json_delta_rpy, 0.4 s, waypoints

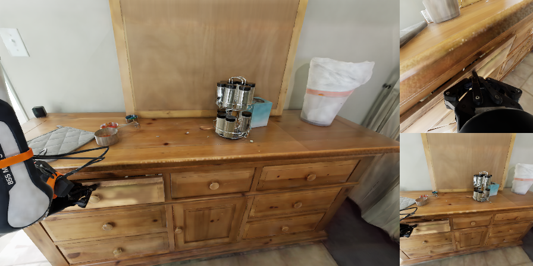R 500 88 -122, 85 -20 -49, -36 -90 -24, 0. Camera 98 -328 369, 88 5 -48, 8 -100 5

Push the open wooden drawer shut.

{"arm": {"position": {"x": 12.1, "y": 5.0, "z": -10.6}, "rotation": {"roll": -0.4, "pitch": -0.4, "yaw": 0.1}}}
